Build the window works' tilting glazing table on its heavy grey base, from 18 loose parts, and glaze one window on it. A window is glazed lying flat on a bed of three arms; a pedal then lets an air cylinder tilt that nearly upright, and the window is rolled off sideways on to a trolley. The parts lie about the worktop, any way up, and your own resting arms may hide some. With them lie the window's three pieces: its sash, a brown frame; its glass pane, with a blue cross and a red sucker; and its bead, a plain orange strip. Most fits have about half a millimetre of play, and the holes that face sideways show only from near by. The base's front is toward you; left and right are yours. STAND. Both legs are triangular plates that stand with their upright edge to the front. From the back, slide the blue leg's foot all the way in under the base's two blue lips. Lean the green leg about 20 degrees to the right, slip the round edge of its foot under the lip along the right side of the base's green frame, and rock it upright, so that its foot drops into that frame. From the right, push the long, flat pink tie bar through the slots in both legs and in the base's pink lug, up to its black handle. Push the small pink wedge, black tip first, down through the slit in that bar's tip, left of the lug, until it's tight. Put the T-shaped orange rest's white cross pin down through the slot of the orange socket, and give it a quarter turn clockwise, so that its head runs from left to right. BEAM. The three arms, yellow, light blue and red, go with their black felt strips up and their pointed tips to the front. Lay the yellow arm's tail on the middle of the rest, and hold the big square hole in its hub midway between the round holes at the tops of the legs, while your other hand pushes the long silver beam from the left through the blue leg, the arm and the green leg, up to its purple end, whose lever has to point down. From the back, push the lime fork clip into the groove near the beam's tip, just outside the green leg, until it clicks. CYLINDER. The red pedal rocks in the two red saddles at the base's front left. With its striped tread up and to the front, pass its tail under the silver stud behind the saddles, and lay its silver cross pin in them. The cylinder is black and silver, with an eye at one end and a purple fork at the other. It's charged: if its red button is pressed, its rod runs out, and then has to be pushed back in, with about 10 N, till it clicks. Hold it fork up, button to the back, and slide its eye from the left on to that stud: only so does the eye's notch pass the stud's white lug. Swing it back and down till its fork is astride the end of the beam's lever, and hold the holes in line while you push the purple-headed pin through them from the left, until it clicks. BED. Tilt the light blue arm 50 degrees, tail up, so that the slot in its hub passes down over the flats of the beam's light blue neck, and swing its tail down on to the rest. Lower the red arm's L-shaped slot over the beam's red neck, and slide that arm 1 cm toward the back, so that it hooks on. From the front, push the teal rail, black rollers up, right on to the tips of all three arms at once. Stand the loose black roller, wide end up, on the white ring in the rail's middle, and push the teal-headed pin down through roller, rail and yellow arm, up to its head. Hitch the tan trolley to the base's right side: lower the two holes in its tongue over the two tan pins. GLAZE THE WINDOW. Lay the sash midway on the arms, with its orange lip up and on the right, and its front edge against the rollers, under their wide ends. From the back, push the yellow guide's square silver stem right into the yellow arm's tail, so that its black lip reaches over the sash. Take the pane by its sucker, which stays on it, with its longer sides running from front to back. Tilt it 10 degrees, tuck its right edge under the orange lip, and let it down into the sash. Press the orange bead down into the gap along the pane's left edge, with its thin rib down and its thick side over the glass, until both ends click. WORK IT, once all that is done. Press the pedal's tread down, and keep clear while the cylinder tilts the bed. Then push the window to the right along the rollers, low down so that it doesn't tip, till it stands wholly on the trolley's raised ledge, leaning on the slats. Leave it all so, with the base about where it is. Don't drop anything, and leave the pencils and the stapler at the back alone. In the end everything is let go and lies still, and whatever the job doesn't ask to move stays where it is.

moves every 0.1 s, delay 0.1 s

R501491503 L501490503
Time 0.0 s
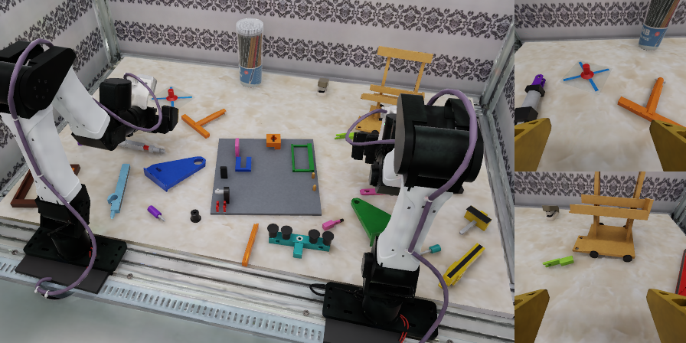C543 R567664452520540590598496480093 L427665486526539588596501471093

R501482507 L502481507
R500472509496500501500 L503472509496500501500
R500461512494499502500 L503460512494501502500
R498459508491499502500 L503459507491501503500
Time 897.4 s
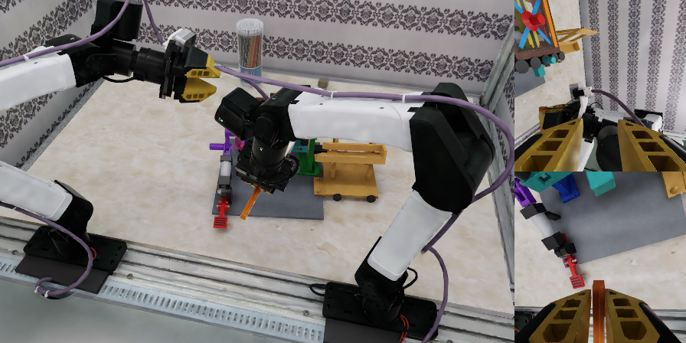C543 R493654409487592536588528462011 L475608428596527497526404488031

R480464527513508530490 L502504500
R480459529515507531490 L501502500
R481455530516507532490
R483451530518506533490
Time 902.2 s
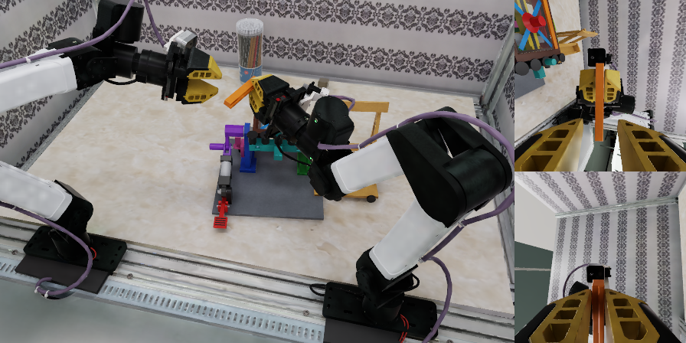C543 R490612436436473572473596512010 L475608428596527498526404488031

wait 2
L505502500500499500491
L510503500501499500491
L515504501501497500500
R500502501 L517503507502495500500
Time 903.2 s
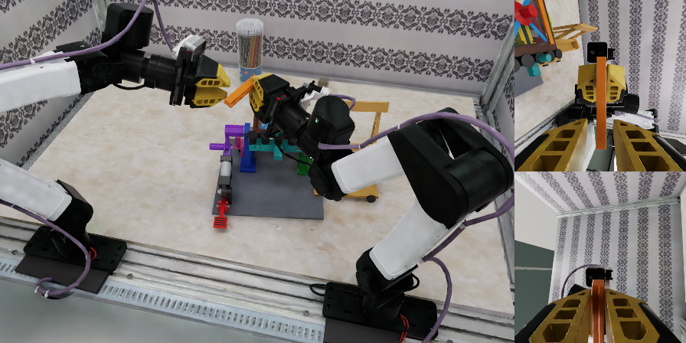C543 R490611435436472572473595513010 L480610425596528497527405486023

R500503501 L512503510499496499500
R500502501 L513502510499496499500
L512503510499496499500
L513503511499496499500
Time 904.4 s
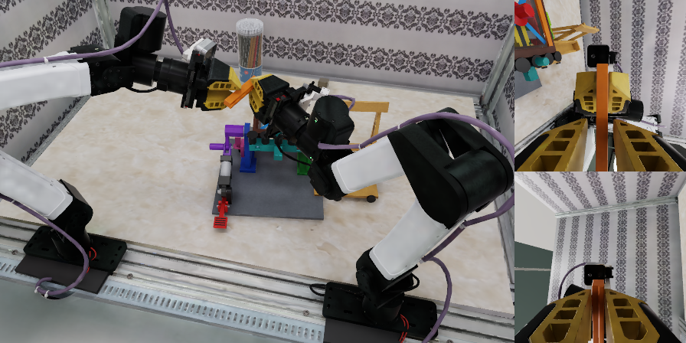C543 R490612436436473572473596512010 L485612426596528498528405488023

L504498505
L502497503
L501497502
L500498501
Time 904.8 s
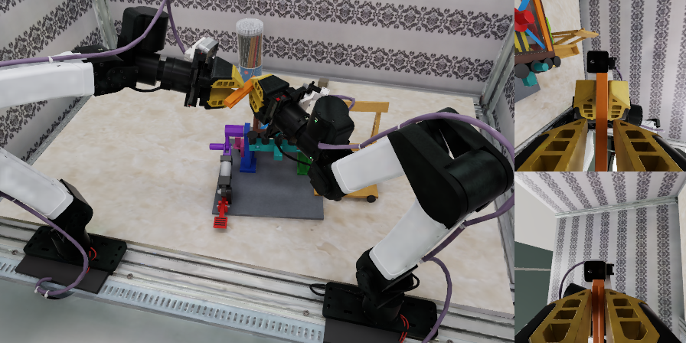C543 R490612436436473572473596512011 L486612427596527500527404488023

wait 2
L499499500
L498499500500499500500
L498499500
L497499500
L497499500
L497499500
L498499499
L498499499
L498499499
L498499499
L498499499
L498499499
L498499499
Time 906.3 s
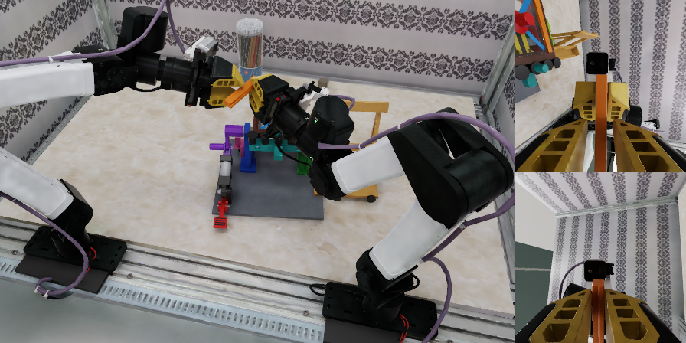C543 R490612436436473572473596512011 L486611428596527501527404488023

hold
hold
L499502499
L499502499
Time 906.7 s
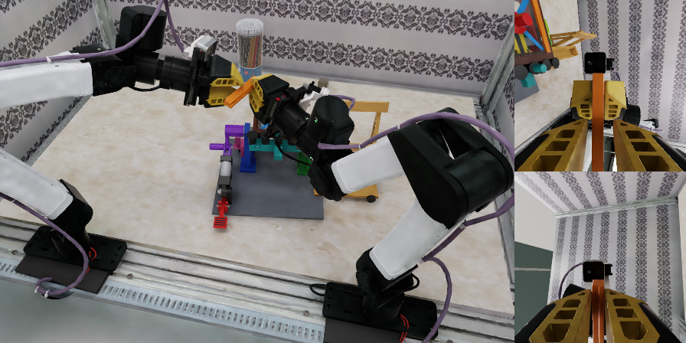C543 R490612436436473572473596512011 L485611427596527501526404488023

L499502499499500501478
L500503499499500501478
L500501500500500500491
L500501500500500500491
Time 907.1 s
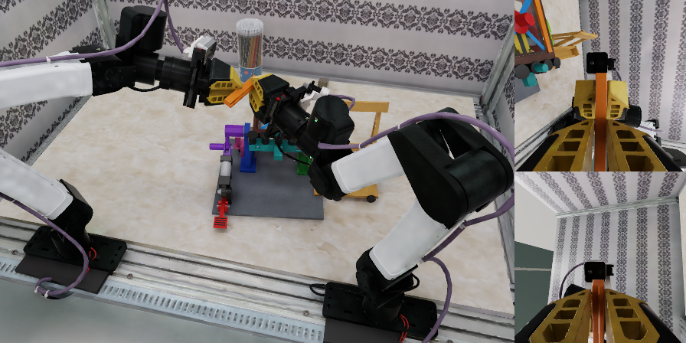C543 R490611436436473572473596512011 L485611427596527501527404488010

L500501500500500500491
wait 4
R500501500500500500514
R500500500500500500512
R500500500500500500510
hold
hold
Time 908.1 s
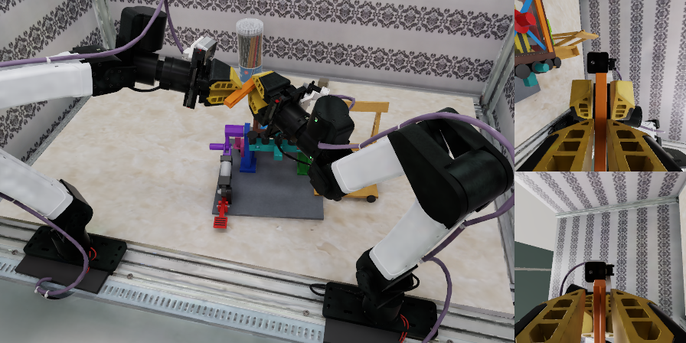C543 R490611436436473572473596512022 L485612427596527501527404488010

hold
R507503494
R513506487
R518509480
R521511475
R517509481 L504501505500498503491
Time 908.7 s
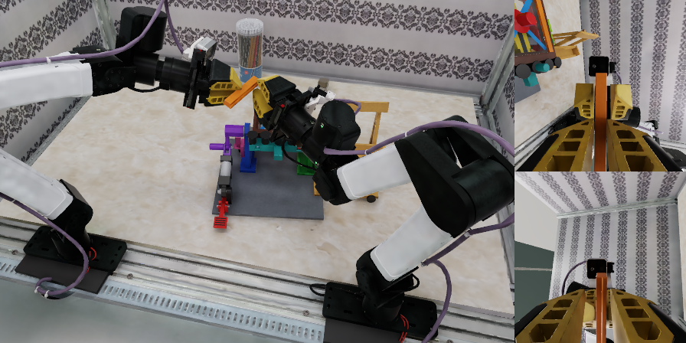C543 R494612432437472573473595513022 L485612427596527501527404489010

R514508487498500500500 L508502511499496506491
R515500499497502500500 L512509520499492513491
R518495506496504500500 L517514527498489519491
R524490513494507499500 L515520528499488523491
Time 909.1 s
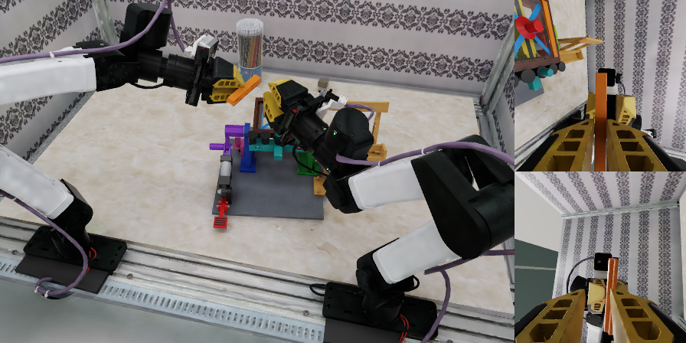C543 R499611430439471574473595515022 L488612432594534506535407492010

R527484518493509498500 L511526527500488524491
R524484516494508497500 L505525521501490522491
R523493513494507490500 L505526521501491524491
R522505511493507483500 L506526523502491526491
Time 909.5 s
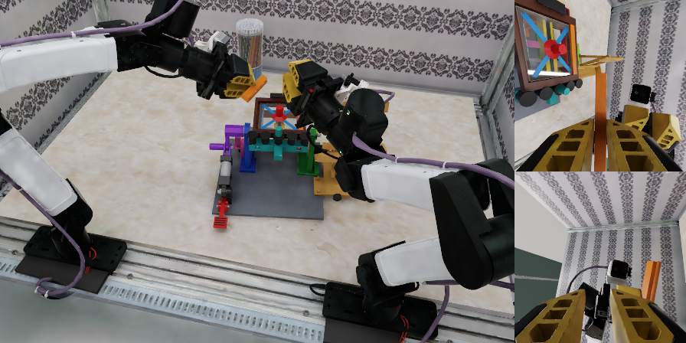C543 R508603435447473581476596516022 L491617438584552516553415498010

R519512508496505477500 L507527525503492529491
R513514502499503473500 L504531524504492531491
R508520499500500470500 L499533521505493532491
R506522497501499469500 L496533518505494533491
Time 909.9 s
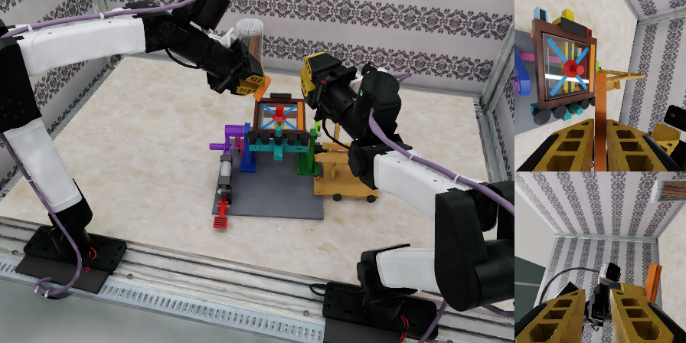C543 R515605438449486585499599515022 L495622446568570524571430501010

R506522495502497469500 L493532516506495534491
R505523494502496469500 L491531516506496535491
R505523492503494470500 L488530514507497535491
R504523490503493471500 L485529512507498535491
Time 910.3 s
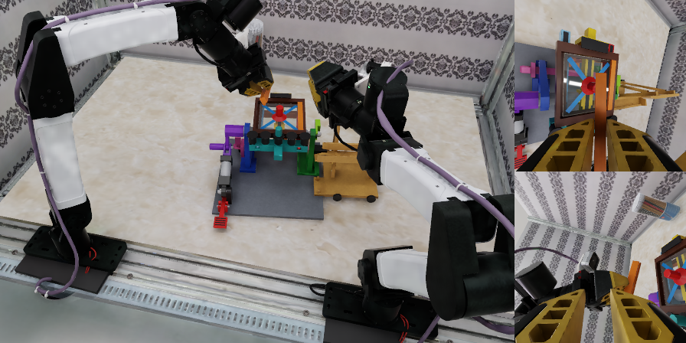C543 R518611437446500584527595517022 L497628451546583531587451501010

R503523488504492472500 L484527510507500534491
R501522487504490472500 L485525509507501533491
R501521486505489473500 L486523507506501530491
R501520486505488473500 L487521505506502528491
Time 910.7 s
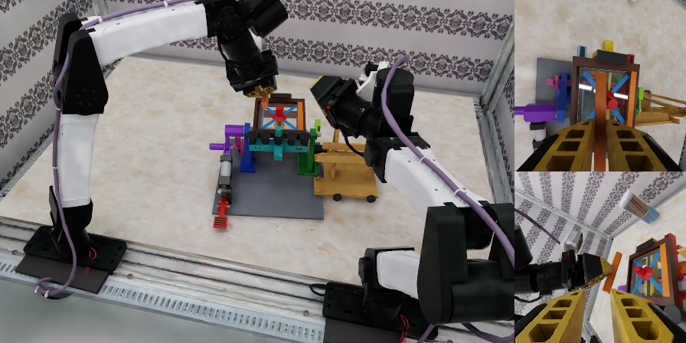C543 R520618435442513581549585521022 L497633454526589538596473499010

R501521485506488475500 L487519504505502525491
R500520486506487476500 L488516503504502523491
R498519488506488479500 L488515503503502520491
R497517490505489481500 L489514502503502518491
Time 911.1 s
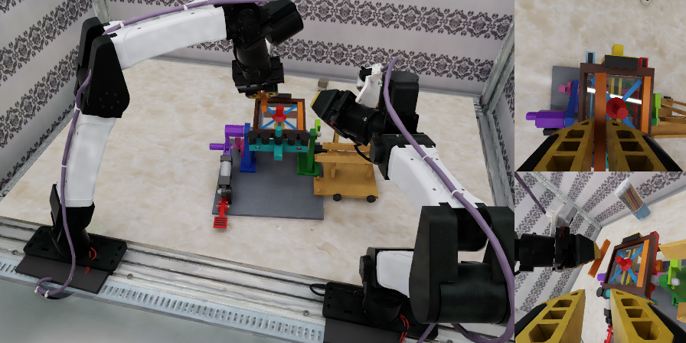C543 R521625432439523576564570530022 L497635456514590542599486498010

R494516493504490485500 L490517500502502516491
R493517496503491487500 L491519500501502514491
R491518500501492489500 L493521500500502512491
R491516501501494491500 L493523500500501511491
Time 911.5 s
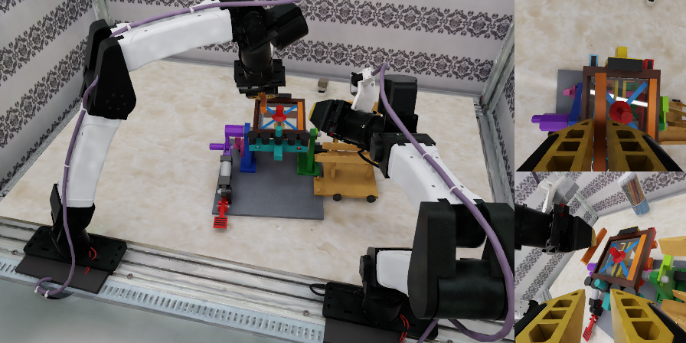C543 R520630431437529572571560537022 L496635456510589544599490497010

R492512500501495493500 L492524499499501511491
R494509501501497494500 L493522499499501510491
R496509503501498495500 L495516500500501509491
R495510503500498495500 L496515500500501508491
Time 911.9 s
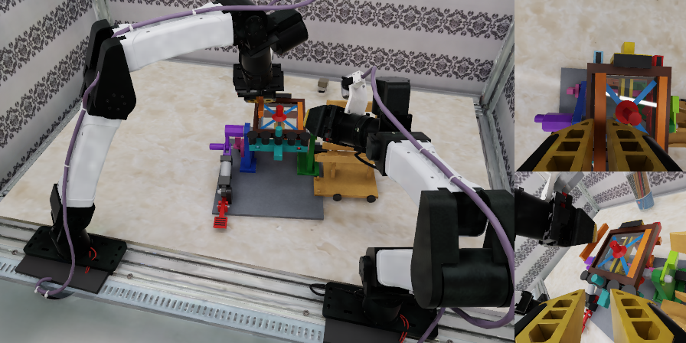C543 R517633431435532569572556541022 L495638456508590543600493497010

R495509504501499495500 L496514501500501508491
R495508504501499495500 L496514501500501508491
R496506504502499496500 L496514500500502508491
R499503503502500497500 L496511499500501506491
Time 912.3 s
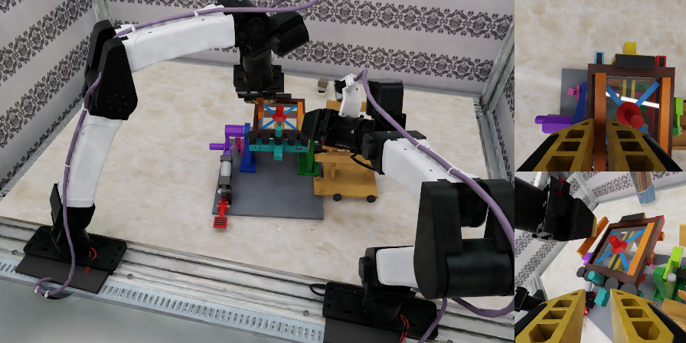C543 R516636432435535567573554542022 L495640456505590543600496497010

R500500503 L496505499500501504491
R500499502 L497501499
R499499502 L498501499
R499499502 L498501499
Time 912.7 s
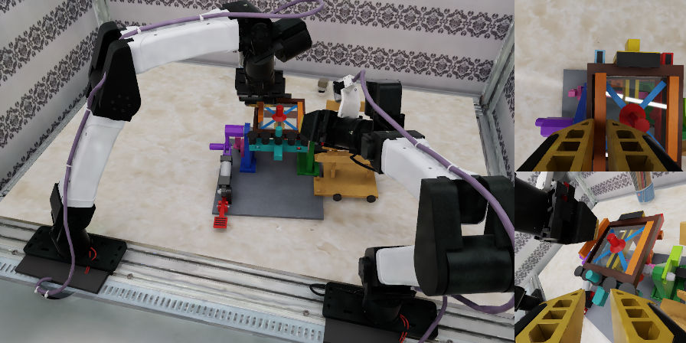C543 R516636432436536568574553542022 L495641456503590544600499496010

R499499502 L498501499
R500499502 L498501499
hold
hold
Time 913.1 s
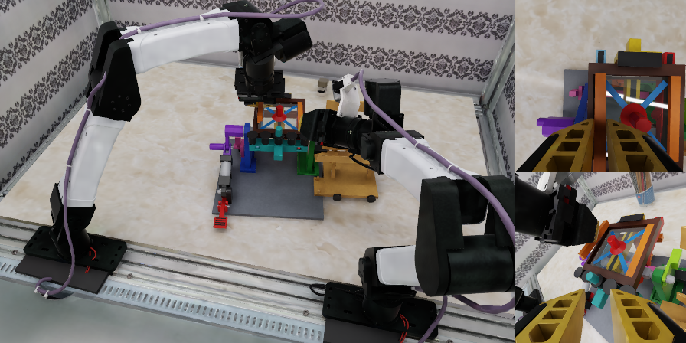C543 R516635433436535568574552543022 L494641456503590544600499496010

hold
hold
R500502499
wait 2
L500501500501500500491
L501501501503500499491
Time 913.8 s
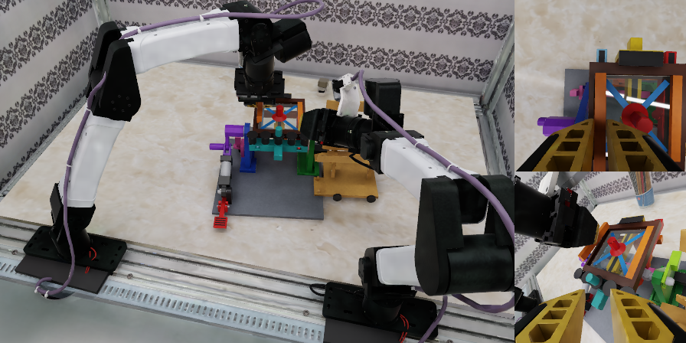C543 R516635433436535569574552543022 L494642456502590544600500496010

L502500502504500498491
L504496502505500497491
L505490504506500495491
L505489504506500494491
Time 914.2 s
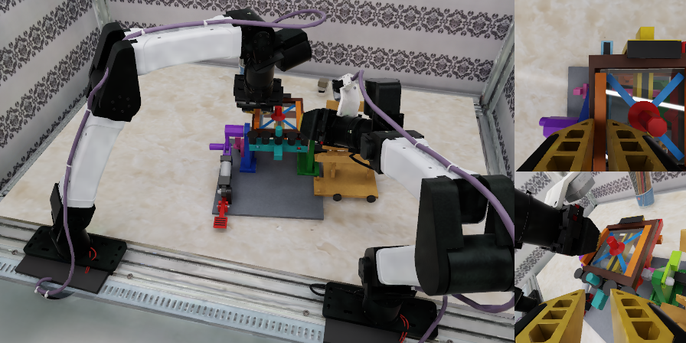C543 R516635433436535569574552543022 L493645455498590545600505495010

L504489503505500493491
L504489503505500494491
L504490503505500495491
L504491503506500495491
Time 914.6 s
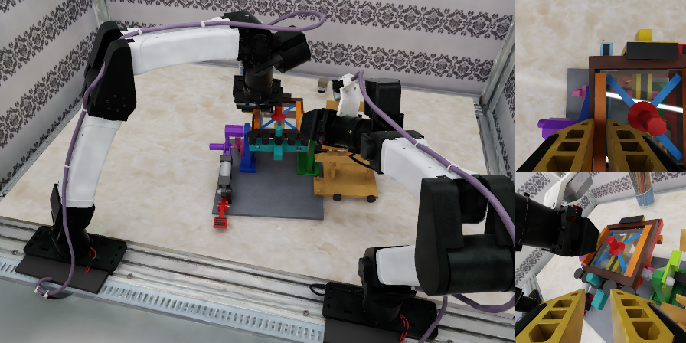C543 R516635433436535568574552543022 L493645455500589546600503495010

L504492503506500495491
L504492503505500495491
L503493503503500496491
L503493503503500497491
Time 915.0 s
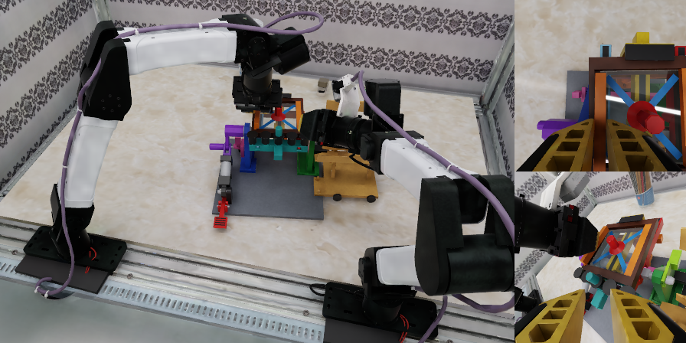C543 R516636433436535568574552543022 L493645455501587549600501495010

L503493503502500497491
L503494502502500497491
L502494501
L500495501
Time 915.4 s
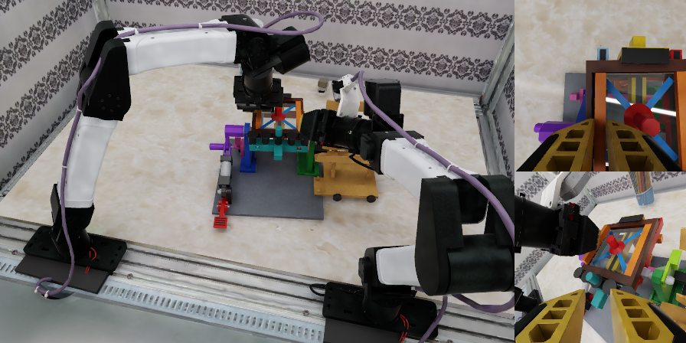C543 R516636433436535568574552543022 L494644456503586550600500495010

L500495500
L499495500
L499495500
L499495500
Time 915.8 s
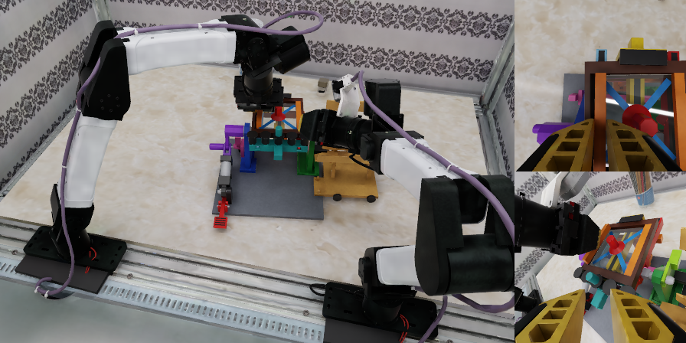C543 R516636433436535568574552543022 L494644456504586551600499495010

L499497500
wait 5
L498500500500499500491
hold
L497500501500498500491
L496500502
L497500502
L497500501501498499491
L498500500
L498501500
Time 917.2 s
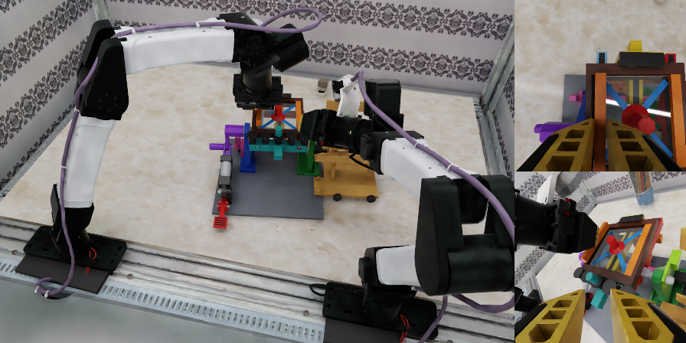C543 R516636433436535568574552543022 L493643456504586552600499495010

L499502500
L499504500
L499504500
L500503501
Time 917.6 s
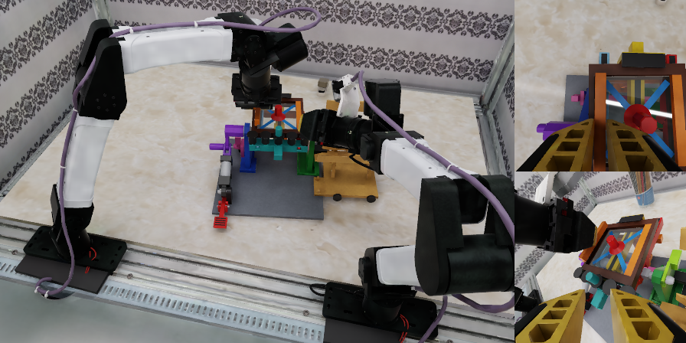C543 R516636433436535568574552543022 L493643456503586552600499495010

hold
L502499501
hold
hold
